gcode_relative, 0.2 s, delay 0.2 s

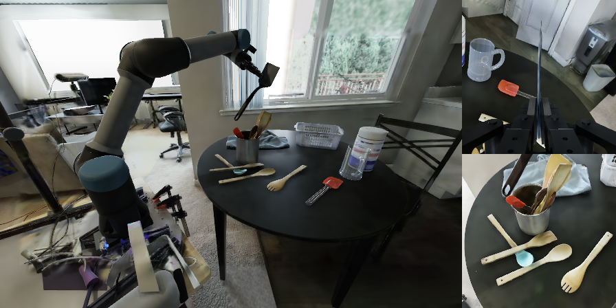R 711 5 459, -1 -87 -49, -94 -15 29, 3. Camera 3 -568 496, 59 67 -46, 74 -67 -3

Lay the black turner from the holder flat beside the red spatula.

G91 G1 X11.5 Y-27.6 Z-22.8 A1.3 B2.8 C-0.4 S0.1
